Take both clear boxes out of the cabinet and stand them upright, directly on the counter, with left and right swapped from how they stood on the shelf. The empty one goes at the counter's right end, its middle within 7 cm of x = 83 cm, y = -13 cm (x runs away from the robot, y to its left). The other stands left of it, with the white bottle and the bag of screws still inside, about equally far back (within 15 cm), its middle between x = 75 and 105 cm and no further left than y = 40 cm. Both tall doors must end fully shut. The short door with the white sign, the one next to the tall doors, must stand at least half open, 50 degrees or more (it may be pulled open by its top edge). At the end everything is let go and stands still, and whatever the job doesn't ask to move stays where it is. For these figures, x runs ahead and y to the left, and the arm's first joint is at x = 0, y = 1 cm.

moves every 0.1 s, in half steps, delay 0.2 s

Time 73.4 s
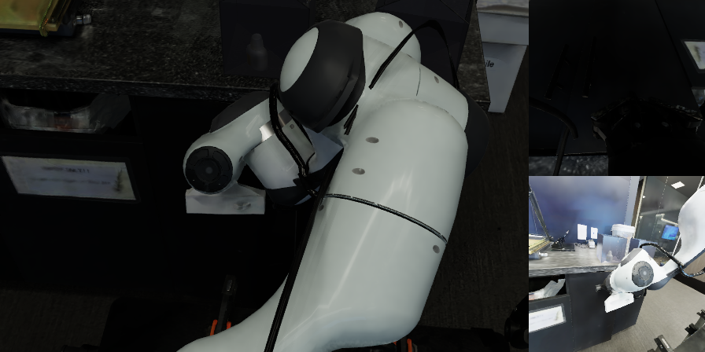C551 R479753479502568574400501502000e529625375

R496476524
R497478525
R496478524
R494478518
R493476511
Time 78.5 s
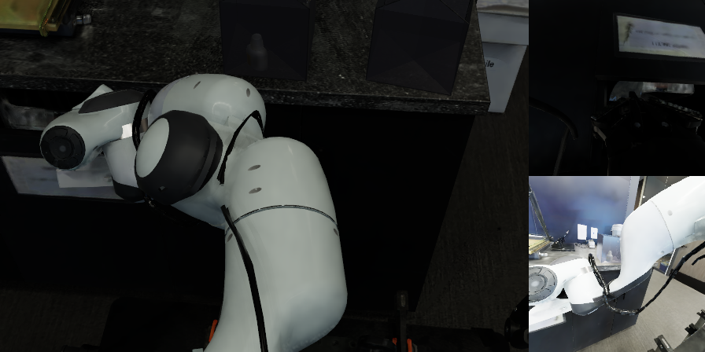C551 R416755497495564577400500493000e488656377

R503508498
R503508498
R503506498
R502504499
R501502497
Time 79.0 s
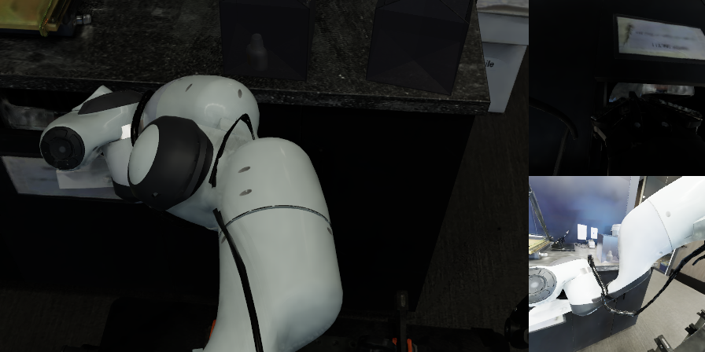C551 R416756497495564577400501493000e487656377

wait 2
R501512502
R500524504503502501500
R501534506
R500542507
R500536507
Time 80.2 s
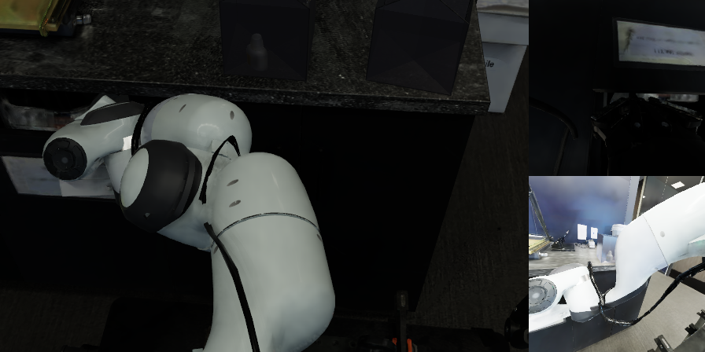C551 R416761498495563578400500494000e483664374

R503510501
R501510497
R494510494498498501500
R489512490497496502500
R480512486494492501500
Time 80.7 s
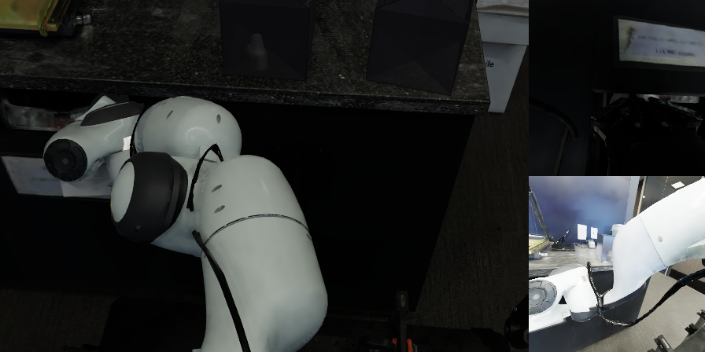C551 R416762498496563578400501493000e481665373

R472514482493488500500
R464516475493484500500
R458520470492482498500
R454522463490482499500
R449524456489480497500
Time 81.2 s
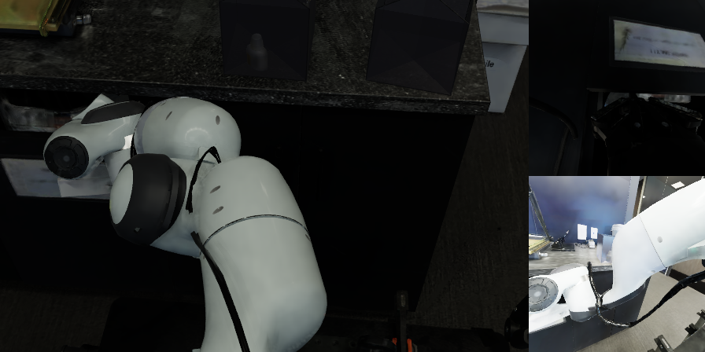C551 R412761497490564576401501487000e481665373

R444526443487478498500e485496495
R441528435487478498500e485488498
R500500500500500500500
R500500500500500500500
R511502507
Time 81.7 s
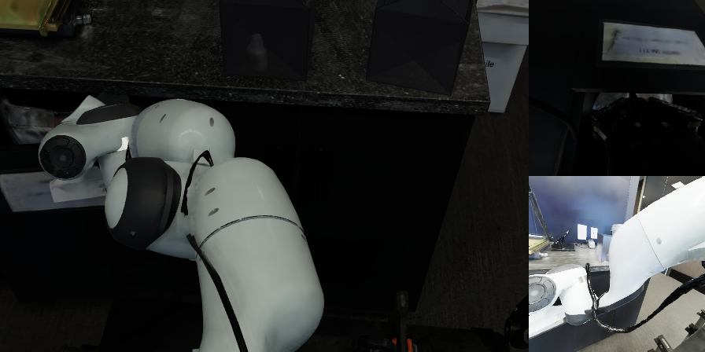C551 R406761494484565574402500479000e480665372

R509502506
R510502505
R510500505
R510500505
R509500506
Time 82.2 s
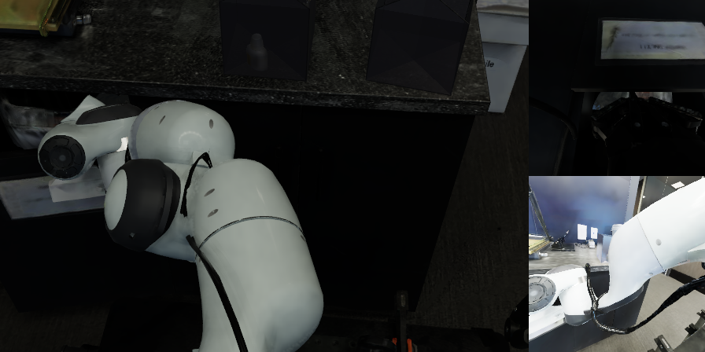C551 R406761494484566574402500480000e480666372

R509500506
R509500506
R508500505
R504500502
hold
hold
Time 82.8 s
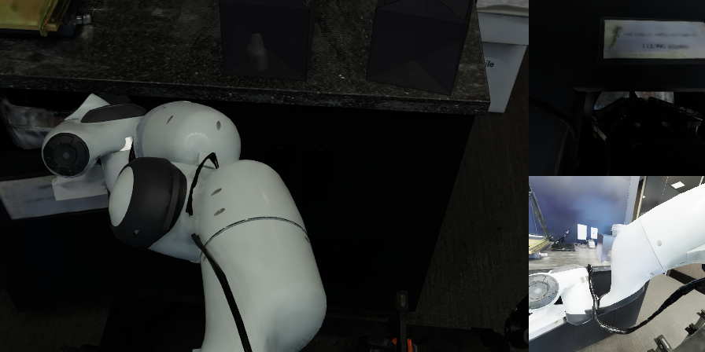C551 R407761494484566574402500479000e480666372

hold
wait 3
R500506500
R499512498501502497500
R496516498
R492518498
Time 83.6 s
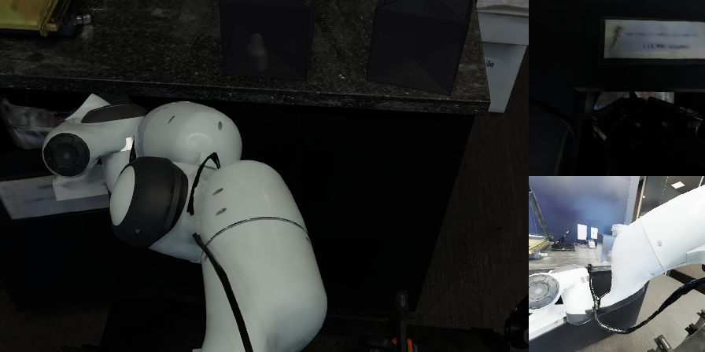C551 R407762494485566574402500479000e480667372

R491512496
R491508496498500501500
R490506492
R490508487496498500500
R488508481496496500500
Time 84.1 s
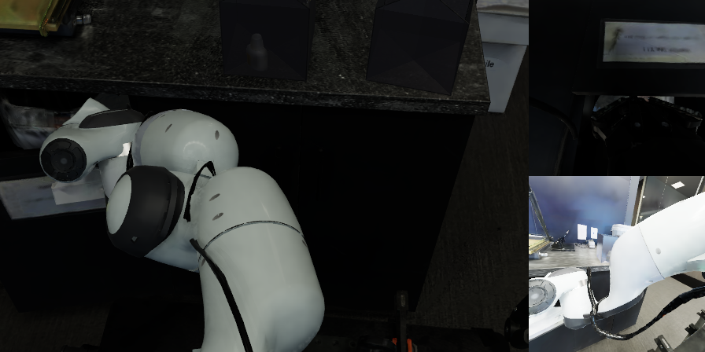C551 R406763494485566574402501479000e479669371

R487508475493492500500
R483510468493490500500
R478510460490486499500e497466511
R470510451488484500500e497458511
R467512443487482498500
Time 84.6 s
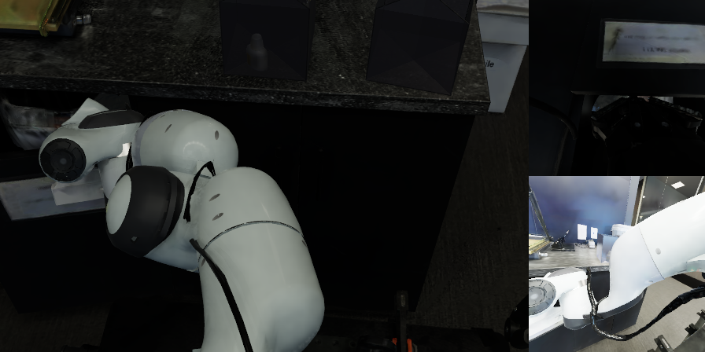C551 R405763493484566574403502477000e479668371

R466512437486484499500
R467514431486484499500
R470514424485484498500
R473514418483486496500
R482512413483486496500
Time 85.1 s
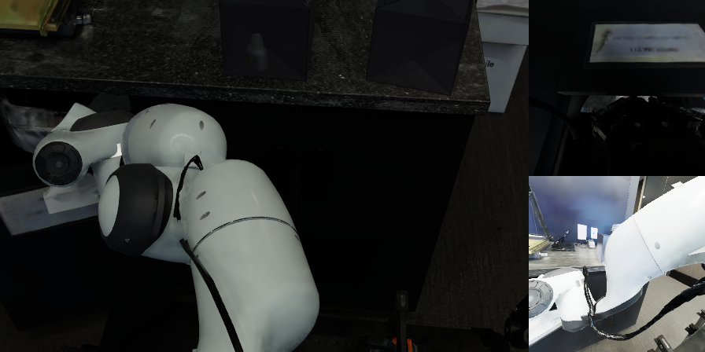C551 R398764486478568570405502468000e478665372

R488510409483486496500
R502508407483486496500
R513508407483486496500e505406516
R529506410483488496500e509404515
R543504413483488496500
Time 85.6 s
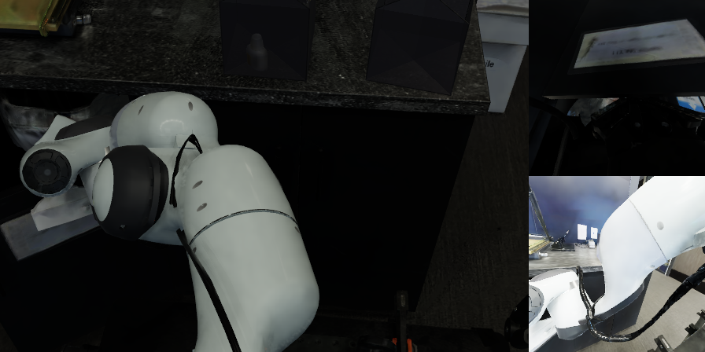C551 R392765475473572563409502458000e478657374

R554504415482490494500
R563504415482490494500
R569504418483492496500
R573502420483494496500
R577496422485496498500
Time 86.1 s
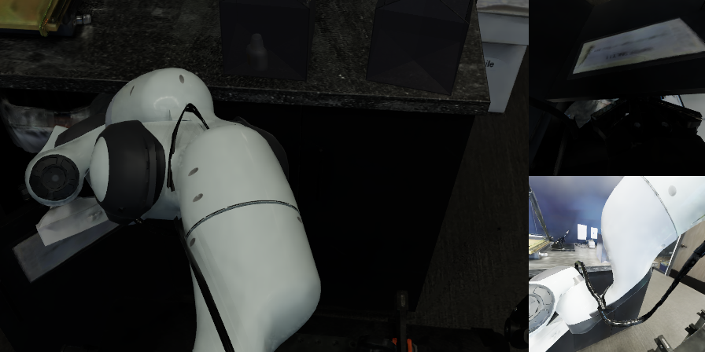C551 R395765465469576558413503450000e480648375

R581490425485498498500
R569454441487500498514
R557422456488504500500
R566392492495516503540
R580374524501528506537
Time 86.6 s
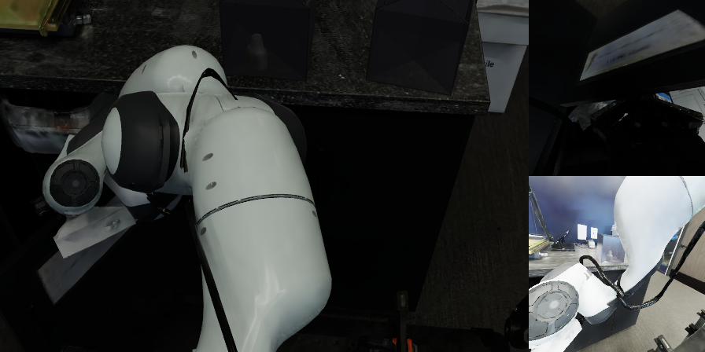C551 R402764457468578554416503446014e484638377

R575402520501526506536
R565438502499520503526e538424493
R546474483496512500516
R534494475496510500506
R527498474496508500500
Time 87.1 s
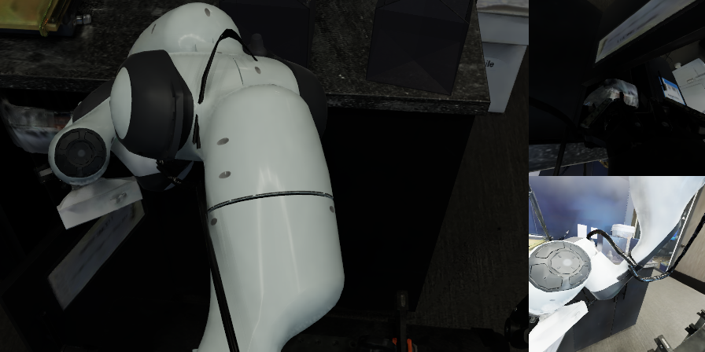C551 R409748463471576559411502454051e489626376

R525496480496506500500
R523492484496506500500
R519490488
R513494490
R506498494
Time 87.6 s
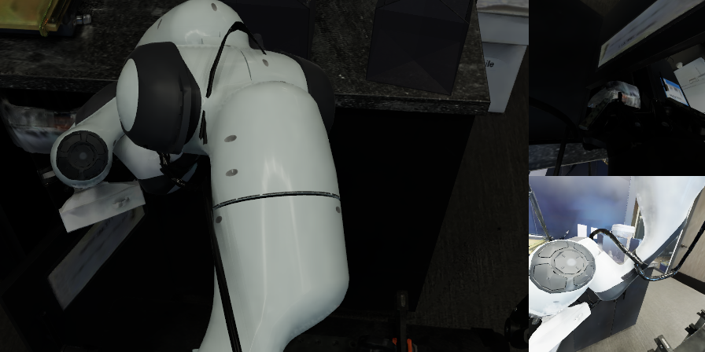C551 R411748461473577558410501456051e490623376

R501502497
R498506501
R499506503
R498506504
R497506502
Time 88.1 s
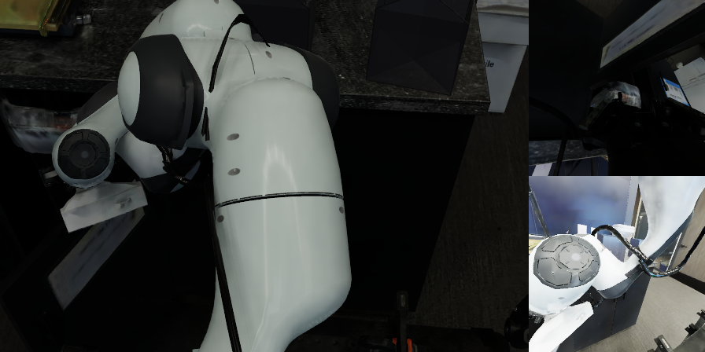C551 R412747460473577558410501457051e491621376

R495504503
R494504501
R494504501
R495502503
R496502505
R497502507
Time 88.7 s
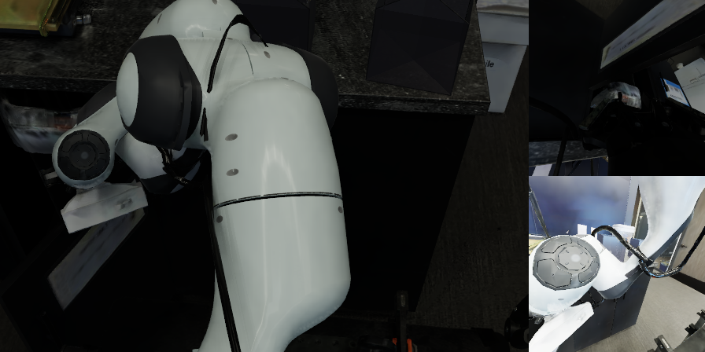C551 R412748459473577558410501457051e491621376

R499502506
R498502504
R498504501
R498504501
R497504499
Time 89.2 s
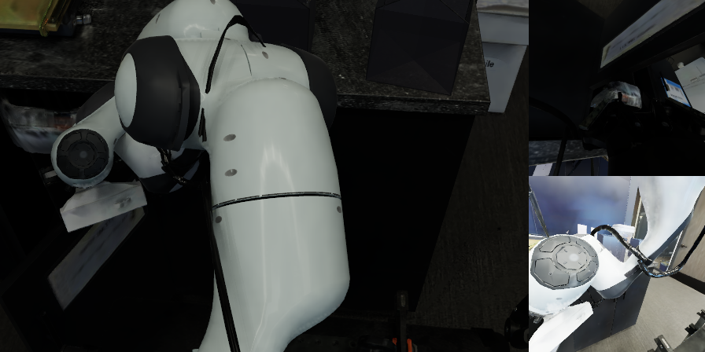C551 R412747460474577558410501457051e490621376

R497504499
hold
hold
hold
hold
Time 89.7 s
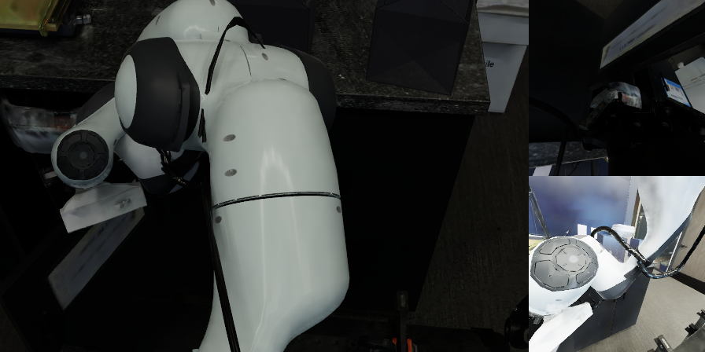C551 R412748460474577558409501458051e490622376

hold
hold
hold
hold
hold
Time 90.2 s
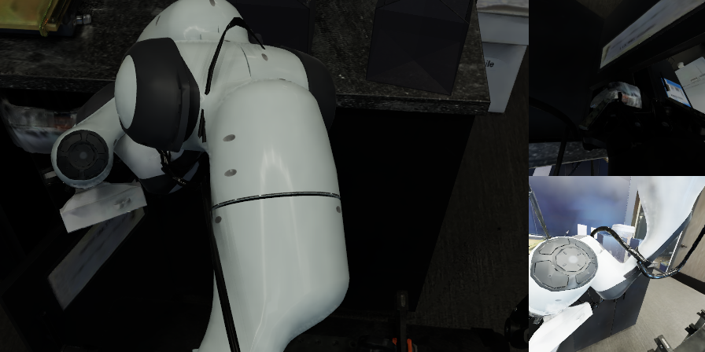C551 R412748460474577558409501458051e490622376

hold
hold
hold
hold
hold
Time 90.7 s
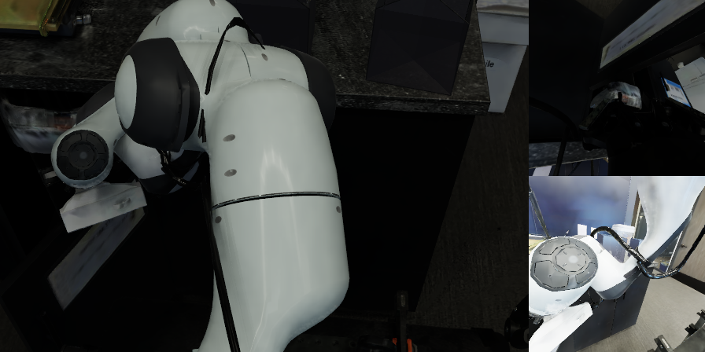C551 R412748460473577558410501457051e490622376

hold
hold
hold
hold
hold
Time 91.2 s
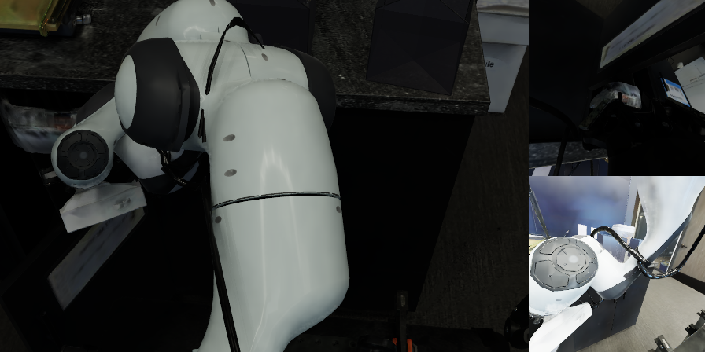C551 R412748460473577558410501457051e490622376

done
